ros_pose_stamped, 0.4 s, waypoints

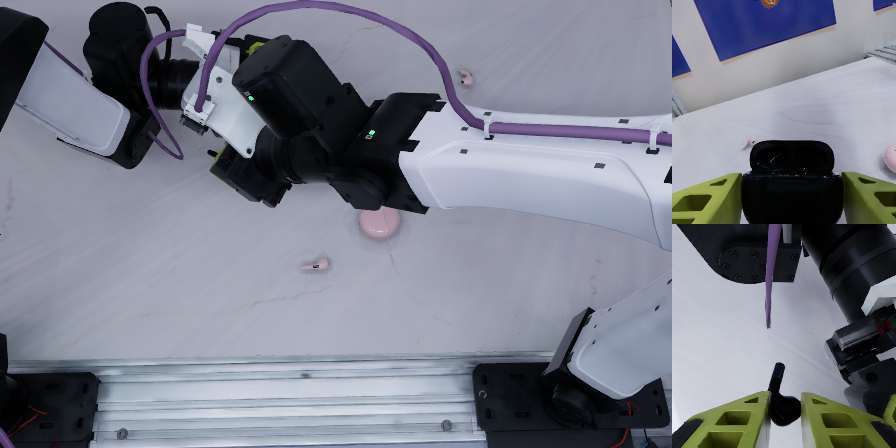R 239 54 136, 39 64 -67, 89 -45 9, 16. L 333 -10 116, -5 -100 -2, -96 6 -27, 50. Camera -98 -51 706, 41 -1 -91, -2 -100 0
right_pose: {position: {x: 0.2390, y: 0.0536, z: 0.1365}, orientation: {x: -0.767, y: -0.494, z: -0.369, w: 0.177}}
right_gripper: {position: 0.0161}
left_pose: {position: {x: 0.3330, y: -0.0102, z: 0.1165}, orientation: {x: 0.417, y: -0.580, z: 0.546, w: 0.438}}
left_gripper: {position: 0.0499}

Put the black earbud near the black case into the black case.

right_pose: {position: {x: 0.2835, y: -0.0180, z: 0.1939}, orientation: {x: -0.751, y: -0.593, z: -0.250, w: 0.150}}
right_gripper: {position: 0.0121}
left_pose: {position: {x: 0.3330, y: -0.0102, z: 0.1165}, orientation: {x: 0.417, y: -0.580, z: 0.545, w: 0.438}}
left_gripper: {position: 0.0085}
